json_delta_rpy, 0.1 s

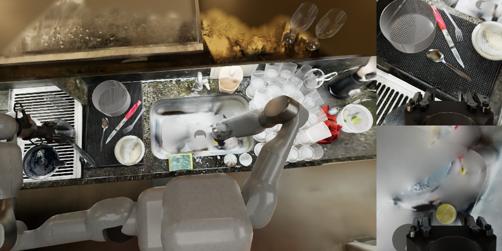R 318 -202 16, -3 2 -100, -92 -38 2, 54. L 356 521 366, 11 -37 -92, -90 -43 7, 45. Camera 111 -14 1377, 23 -2 -97, -8 -100 0

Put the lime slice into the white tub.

{"right": {"position": {"x": -0.4, "y": -0.8, "z": 0.0}, "rotation": {"roll": -0.2, "pitch": 0.0, "yaw": 0.7}, "grip": 0.61}}
